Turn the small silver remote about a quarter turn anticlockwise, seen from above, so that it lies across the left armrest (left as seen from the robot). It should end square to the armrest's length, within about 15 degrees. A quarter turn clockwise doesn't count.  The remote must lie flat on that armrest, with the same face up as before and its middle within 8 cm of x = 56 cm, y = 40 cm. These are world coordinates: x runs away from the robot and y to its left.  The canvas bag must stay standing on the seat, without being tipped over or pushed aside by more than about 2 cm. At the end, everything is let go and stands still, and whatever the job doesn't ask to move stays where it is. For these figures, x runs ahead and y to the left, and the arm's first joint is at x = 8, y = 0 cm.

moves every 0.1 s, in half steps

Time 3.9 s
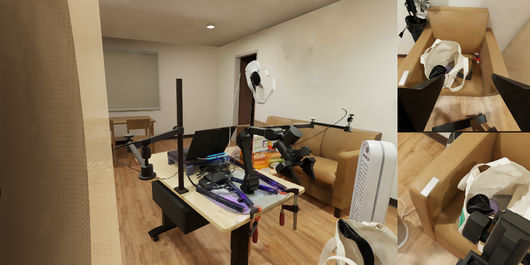C512 R614592437531560427408498460086

R508502497
R527506491506498499500
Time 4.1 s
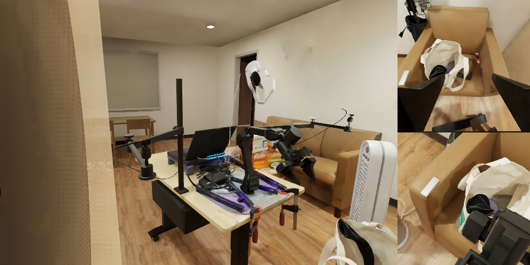C512 R616593436531561427409498459086

R557512483510498499500
R586520478514498499500
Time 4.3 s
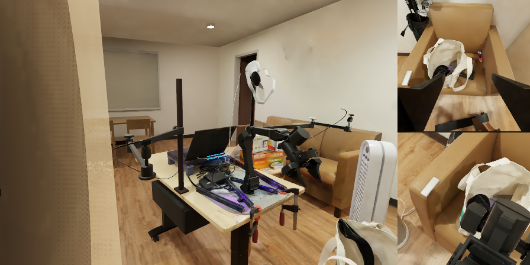C512 R622594434532564430409500459086

R614532477518498498500
R639544485518498500500
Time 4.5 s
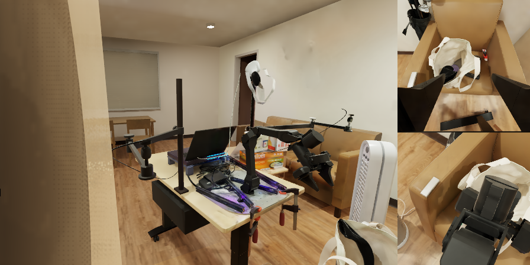C512 R631597433532567433409502458086

R661556499518496502500
R676570516516496505500
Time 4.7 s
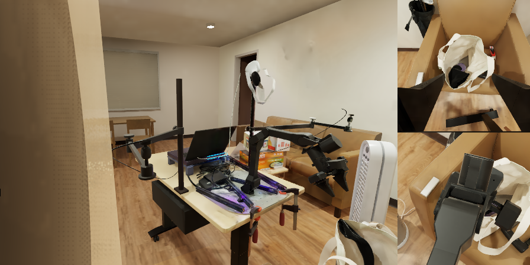C512 R651605433532572439410504457086

R682584535517498507500
R680592558513498509500
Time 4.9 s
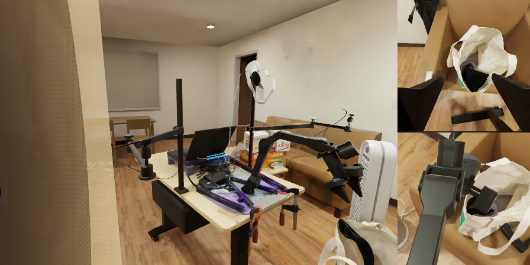C512 R669614437530576443410503456086

R668596577509498509500
R651596589505496508500
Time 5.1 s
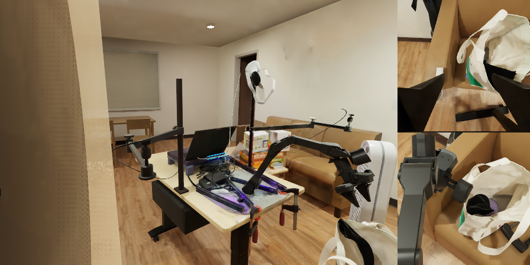C512 R686624446528579445411501455086

R627592591503496508500
R600578585501498506500
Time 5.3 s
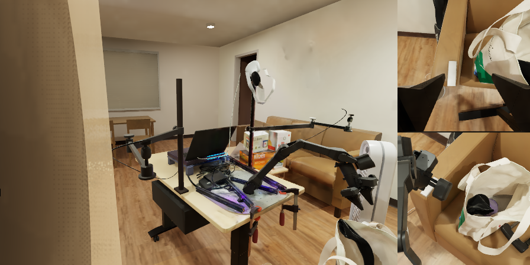C512 R698633455527580446411499454086

R571560568
R540536541500498502500
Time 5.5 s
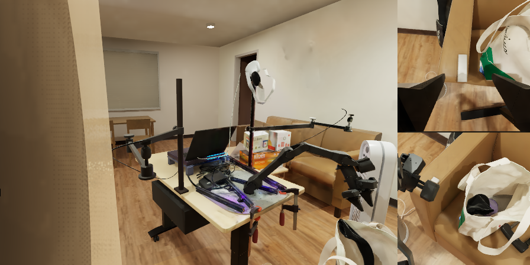C512 R703639461526580446411498454086

R515516515
hold
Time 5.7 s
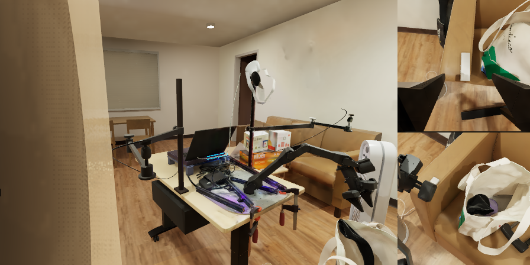C512 R704640462526580446411497454086

hold
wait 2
R509526489500506500500
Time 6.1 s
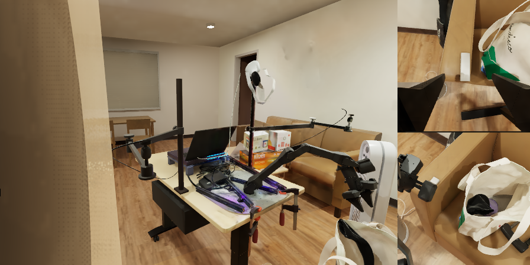C512 R705641462526580446411497454086

R523578464500514500500
R524594460500516502500
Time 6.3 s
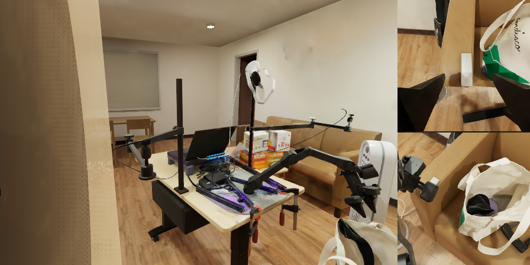C512 R707649458523580445409497458086

R512554475500510500500
R503510494
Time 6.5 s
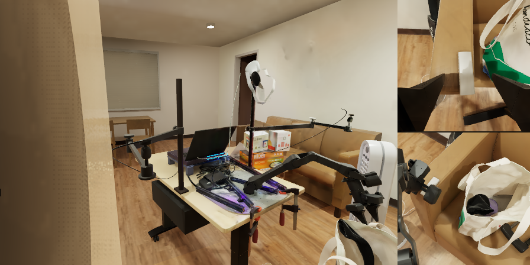C512 R708654456521581444408497461086

R502496500
hold
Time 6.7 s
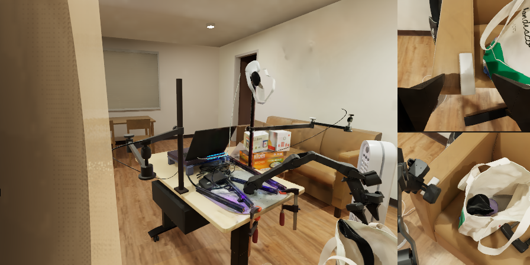C512 R708653456521580444408497461086

hold
hold
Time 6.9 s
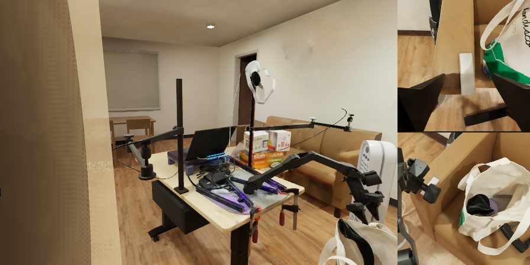C512 R708653456521580444408497461086

R502506498500500500467
R501512494500500502467
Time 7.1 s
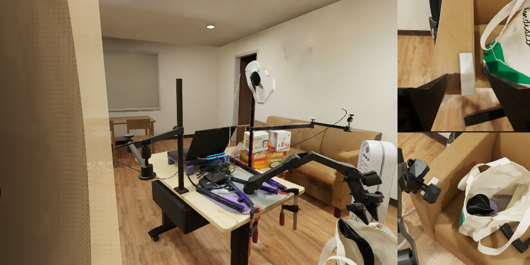C512 R708654456521580444408497461072

R503514494500500500481
R504510496
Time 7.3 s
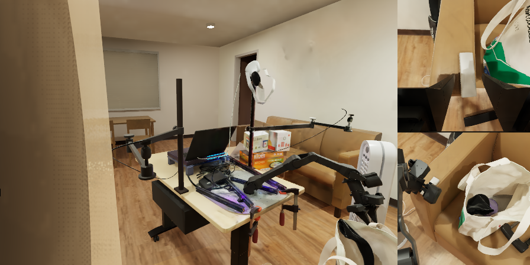C512 R708655455521580444408497461052

R504510498
R502508498
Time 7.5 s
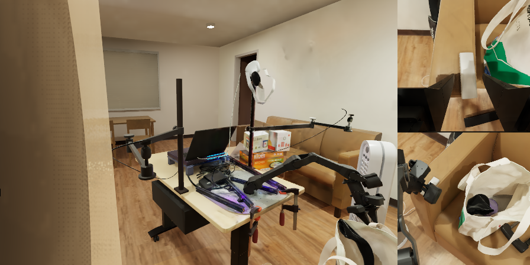C512 R709656455521580444408497461051

R502510498
R502510498
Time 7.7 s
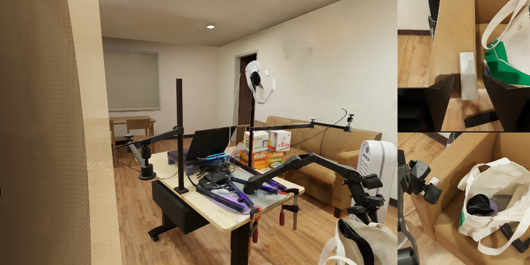C512 R709657455521580444408497461051

R502506500
R502504502
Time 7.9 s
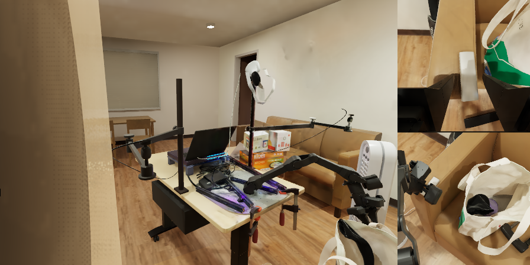C512 R709658455521580444408497461051

R502504500
R500504500498500500469
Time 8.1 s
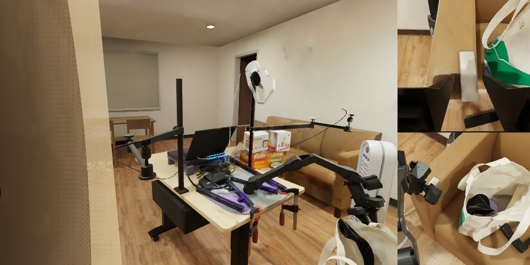C512 R709658455521580444408497461045

R500502500498500500469
R502498500500500500482
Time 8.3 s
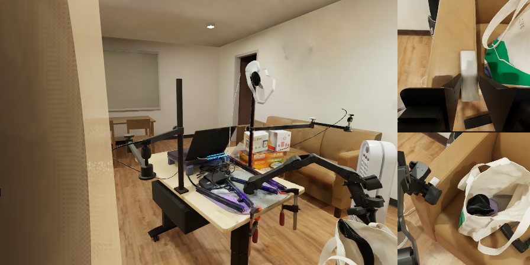C512 R709658455521580444408497461027

R500502500500500502495
R500498500500500500495
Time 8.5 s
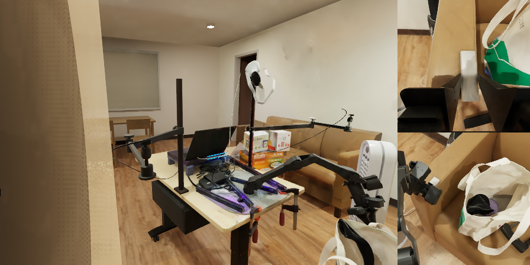C512 R709658455521580444408496461027

R500500500500500500495
R498490500500500500504
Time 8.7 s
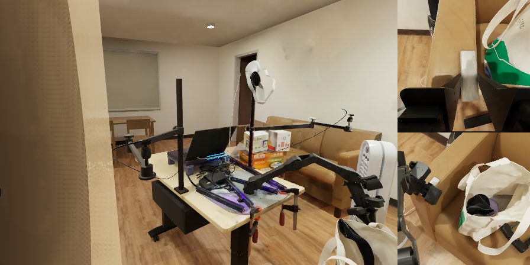C512 R709659455521580444408497461027

R498478504
R498482502
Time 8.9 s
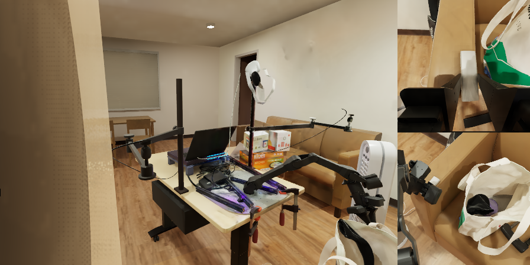C512 R708657455521580444408496461027

R500490500
hold
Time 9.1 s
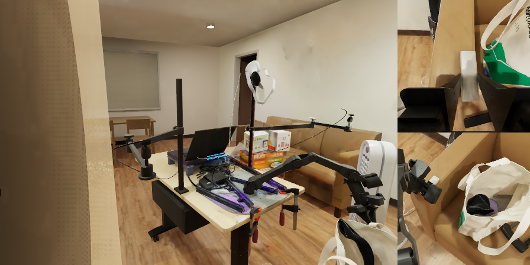C512 R708656455521580444408497461027

hold
R504498502500482500500
R506496501500466500500
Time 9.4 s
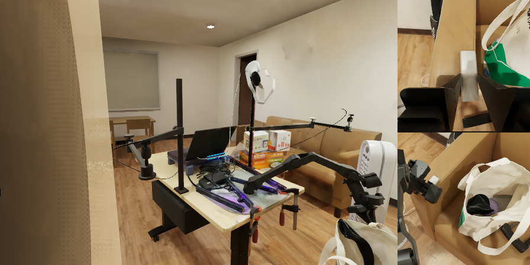C512 R709656456525580445411497455027

R506494501500458502500
R506492501500460502500
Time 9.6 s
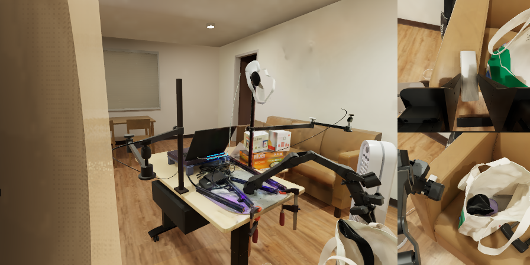C512 R709655456531580449417496444027

R506494501498460500500
R506496501498458500500
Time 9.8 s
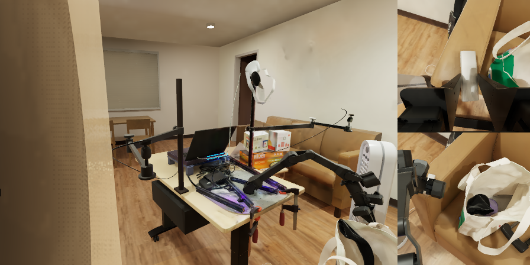C512 R710655457539581455428497431027

R506498501498458502500
R504498502500458502500
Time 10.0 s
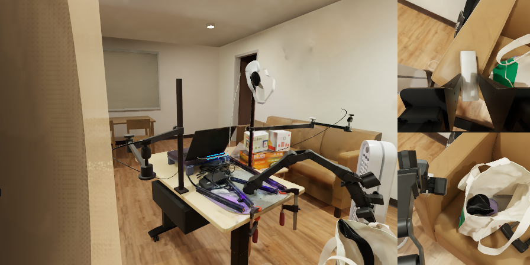C512 R710655458544581461438496421027

R506498503500458500500
R506498503500458500500
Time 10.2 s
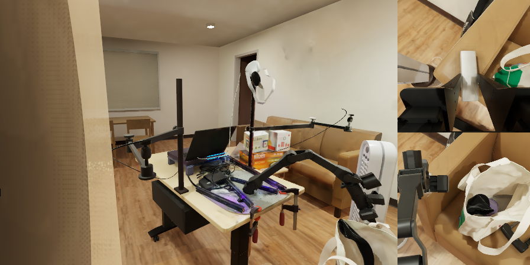C512 R710654459550581469450497413027

R506500501498460500500
R506500501498458500500
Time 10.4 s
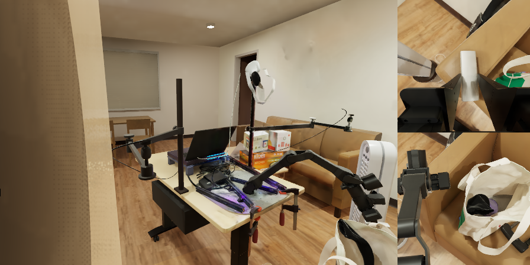C512 R711654460554581476463497407027

R506500503498458500500
R506502501498458500500
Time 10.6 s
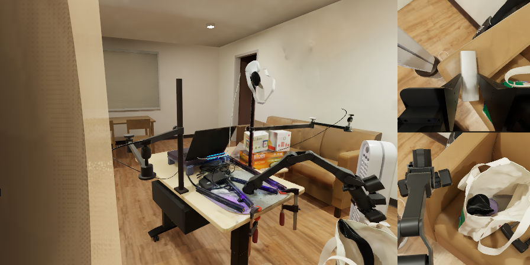C512 R710654460557581484477497403027

R506504503500458500500
R506506503500458500500
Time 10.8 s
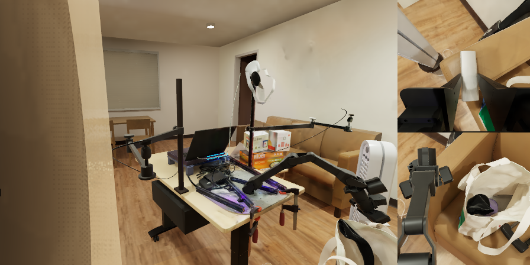C512 R711655461559581493491498400027

R504506502498460500500
R504506502498460500500
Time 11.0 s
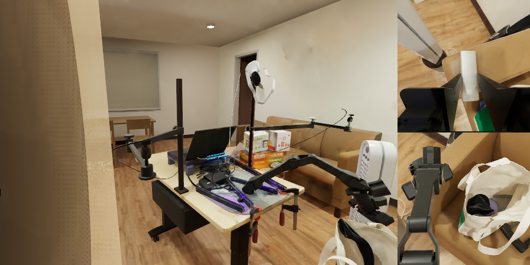C512 R710656461559580501505497400027

R504508504498458500500
R504506504500458500500
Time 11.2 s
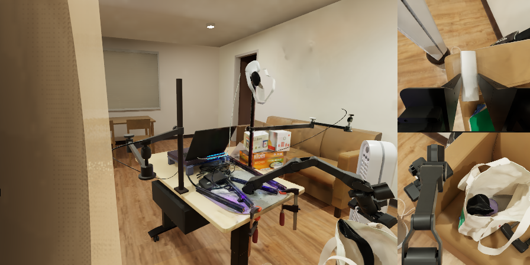C512 R710656462559580510520497402027

R504508502500470500500
R502508500500482500500
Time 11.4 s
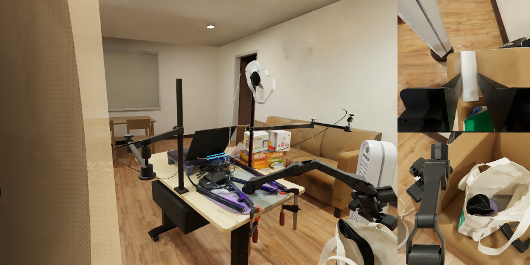C512 R710657462558580516529498404027

R500510500500490500500
R500508500500492500500
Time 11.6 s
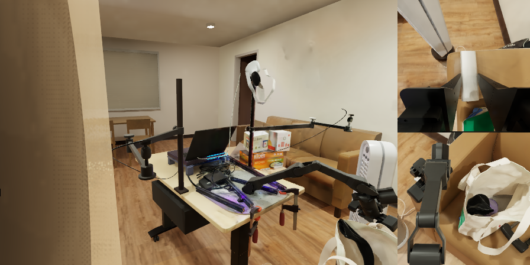C512 R710658463557580518532498405027

R502508502
R500508502
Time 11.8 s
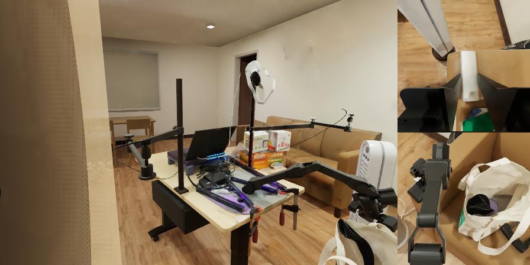C512 R710658463557580518533498406027

R500508500
R500506500
